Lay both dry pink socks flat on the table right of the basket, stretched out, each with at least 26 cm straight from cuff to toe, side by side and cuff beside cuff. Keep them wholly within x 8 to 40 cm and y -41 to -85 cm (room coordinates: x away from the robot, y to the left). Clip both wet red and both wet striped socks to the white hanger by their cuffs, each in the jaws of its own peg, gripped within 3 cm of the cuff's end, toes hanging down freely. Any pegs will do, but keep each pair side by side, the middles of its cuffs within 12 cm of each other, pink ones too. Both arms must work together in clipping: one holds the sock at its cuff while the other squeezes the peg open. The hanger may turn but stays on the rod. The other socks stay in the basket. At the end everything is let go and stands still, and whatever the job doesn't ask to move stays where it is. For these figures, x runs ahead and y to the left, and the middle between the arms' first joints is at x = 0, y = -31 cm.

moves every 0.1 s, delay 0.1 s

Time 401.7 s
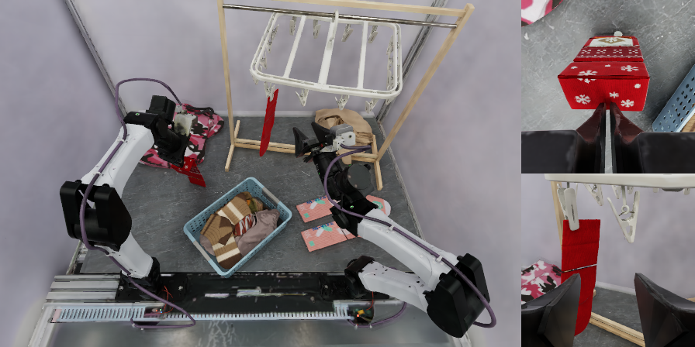C555 R535627377466462586593499537049 L443680381517591539593498463003

L487512463498501501500
L486514460496501502500
L486516459494501502500
L489515464494501502500
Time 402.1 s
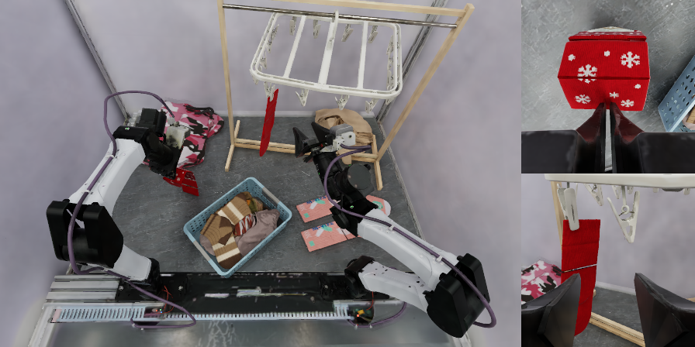C555 R535627377466462586593499537049 L438683370515592537593499463003

L488518461492500502500
L488520459491501503500
L489520463492500502500
L488523461491500503500
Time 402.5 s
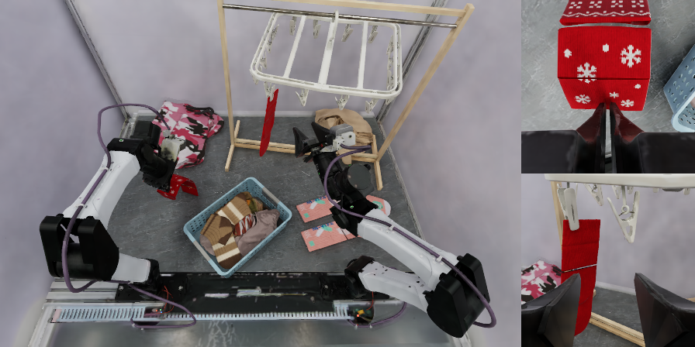C555 R535627377466462586593499537049 L434688360513594531593499463003

L488526462491500503500
L490525466491501503500
L489527464491501503500
L489528464491501503500
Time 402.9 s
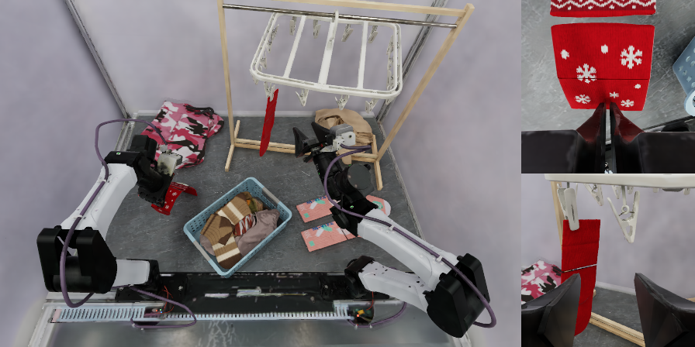C555 R535627377466462586593499537049 L431694351511596524593499463003

L490526467492500502500
L490530470494500502500
L491533473496501502500
L492532476496501501500
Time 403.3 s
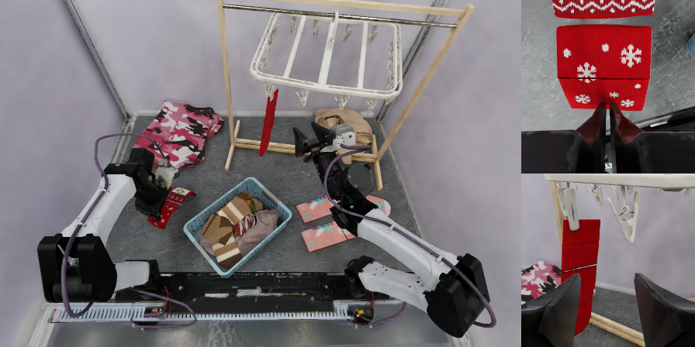C555 R535627377466462586593499537049 L428701343509598518593499464003

L492534477497501501500
L492535480498501501500
L493532481
L496522487499501501528
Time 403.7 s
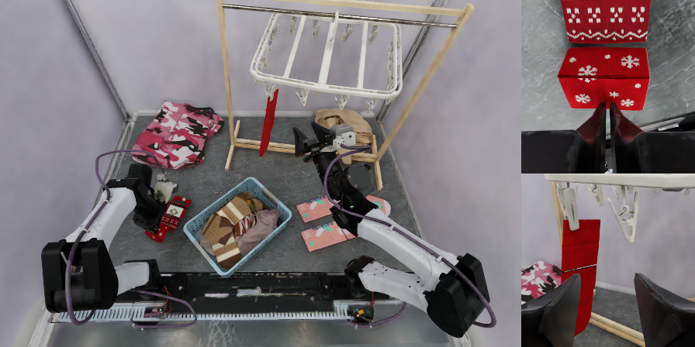C555 R535627377466462586593499537049 L425711335508599514593498464003

L497512494500501501528
L498511494498501501523
L502511492497500499500
L502511492497500499500
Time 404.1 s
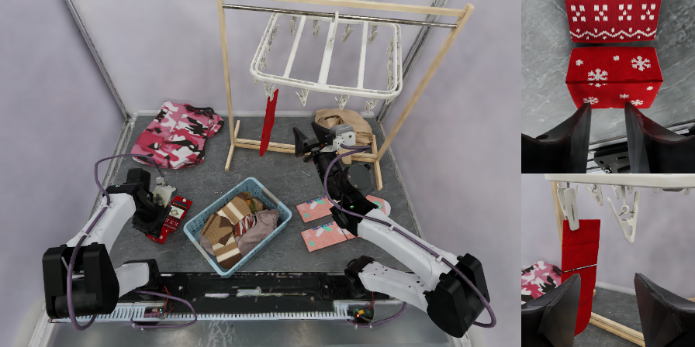C555 R535627377466462586593499537049 L423712336505598517593501463030

L503511491496500499500
L503510492496500499500
L505496498498500498500
L507481504
L511475517500500498500
L515471530501500497500
L514480526501499497500
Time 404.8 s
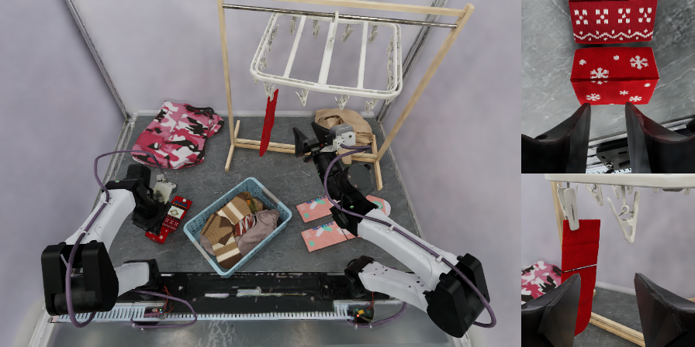C555 R535627377466462586593499537049 L424708339506598517592501462030

L515492527499497497500
L516500529499496497500
L516501532500497498500
L516501540503497498500
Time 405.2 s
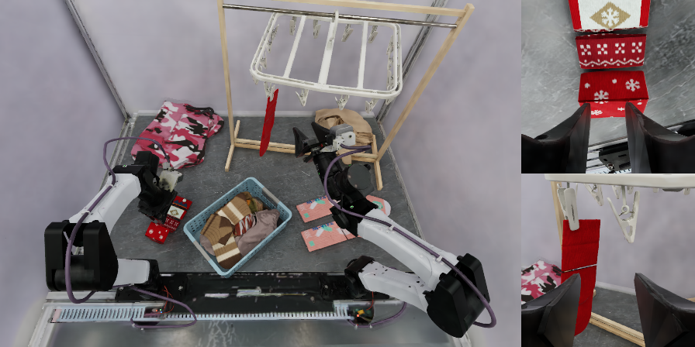C555 R535627377466462586593499537049 L429706348507599515592499461030

L516500544504497498500
L515498542505497499500
L516500545504497499500
L516500542504497499500
